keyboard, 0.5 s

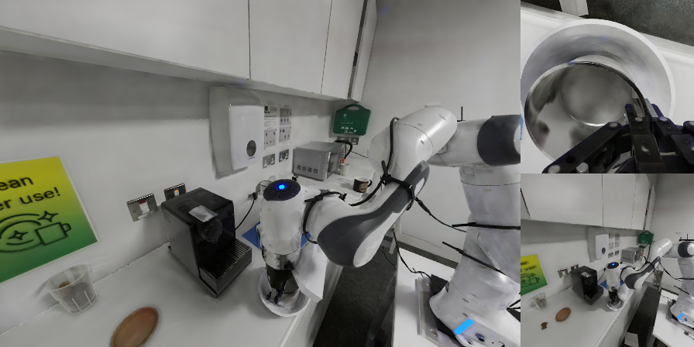R 53 475 303, 4 100 7, -42 7 -90, 5. Camera 544, 0 36 93, 100 0 0

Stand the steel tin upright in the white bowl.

> f1 x5
